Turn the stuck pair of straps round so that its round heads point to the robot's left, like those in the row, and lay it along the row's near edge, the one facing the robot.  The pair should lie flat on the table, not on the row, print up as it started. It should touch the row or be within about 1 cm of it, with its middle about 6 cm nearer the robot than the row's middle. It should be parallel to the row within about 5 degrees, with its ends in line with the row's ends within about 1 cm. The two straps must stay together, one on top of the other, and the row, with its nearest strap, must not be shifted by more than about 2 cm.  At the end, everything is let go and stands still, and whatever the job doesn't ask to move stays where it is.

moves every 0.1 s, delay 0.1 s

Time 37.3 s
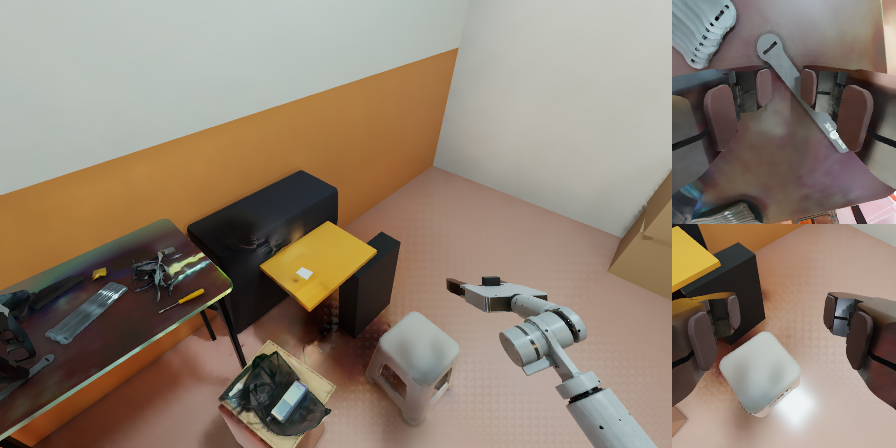C539 R605700419500565576600499500101e615647255 L311685341500600500534500406047e338616277 E500539

L494500491500505500500
L494500491500505500500
L493499489500507500500
L492500487500507500500
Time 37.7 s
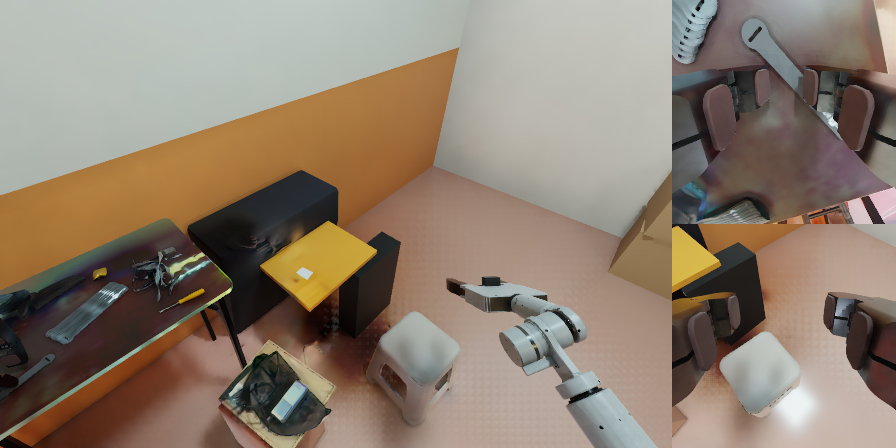C539 R606700419500565576600499500101e615647255 L309685337500600500527500404047e336617273 E500539

L492500487500507500500
L494500490500506500500
L493500490499506500500
L492501489499507500500
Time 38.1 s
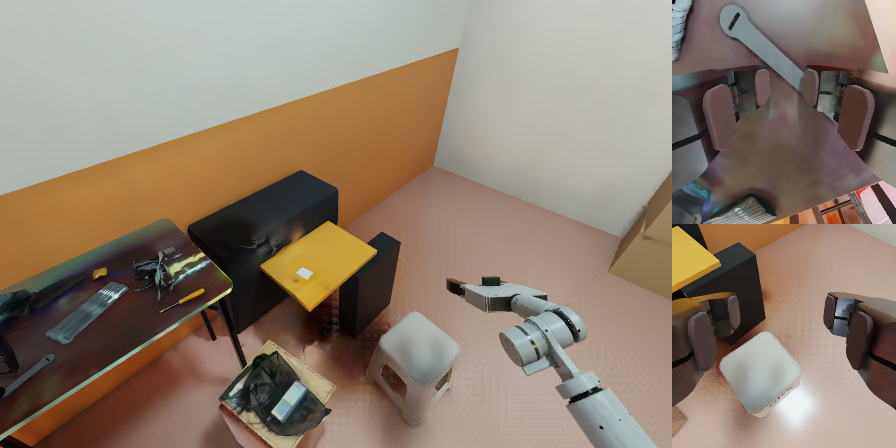C539 R606700419500565576600499500101e615647255 L306685333500600500517500401045e334617269 E500539

L491501488500508500500
L492501488500508500500
L495500492500504501500
L495501493500504501500
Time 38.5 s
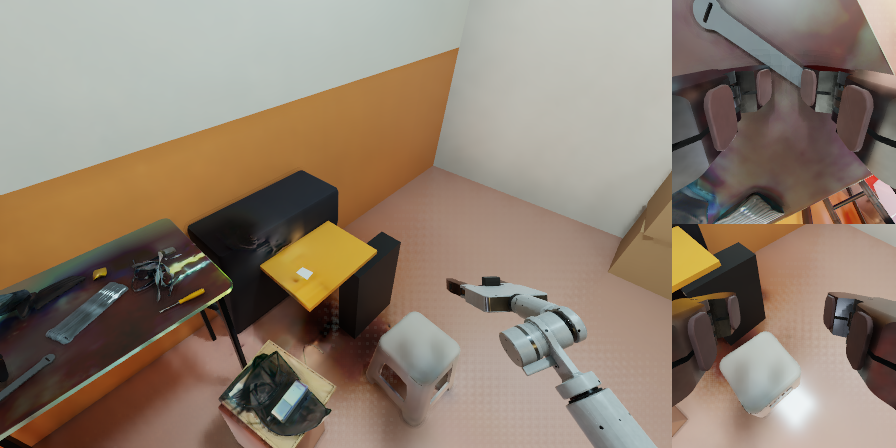C539 R606700419500565576600499500101e615647255 L303686328500600500506500400044e332616265 E500539

L495502491500507500500
L494501490500507500500
L495501491500506500500
L495501492500505500500
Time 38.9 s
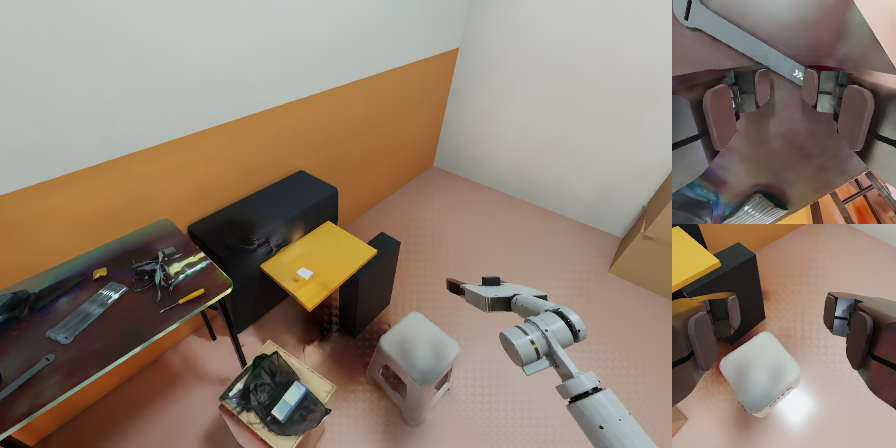C539 R606700419500565576600499500101e615647255 L301686324500600500496500400047e330617261 E500539

L497501496
L498502496500504500500e502502500
L498503495500506500500e502503499
L498503496500506500500
